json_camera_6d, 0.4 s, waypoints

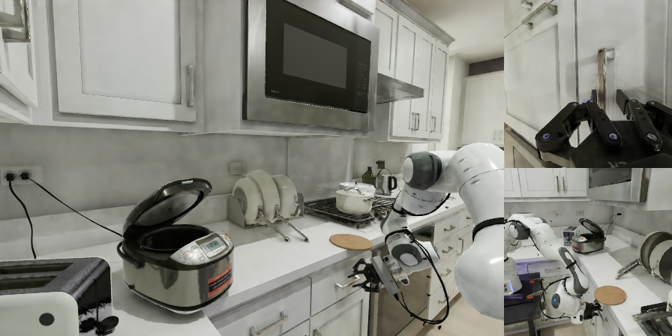R 439 491 1063, -68 55 49, -35 -83 44, 33. Camera 431, 1 -100 -8
{"arm": {"position": [0.439, 0.491, 1.063], "rotation": [-0.647, -0.129, -0.751, -0.350, -0.826, 0.443], "gripper": 0.033}}

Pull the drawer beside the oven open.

{"arm": {"position": [0.441, 0.495, 1.067], "rotation": [-0.667, -0.100, -0.738, -0.366, -0.818, 0.443], "gripper": 0.033}}
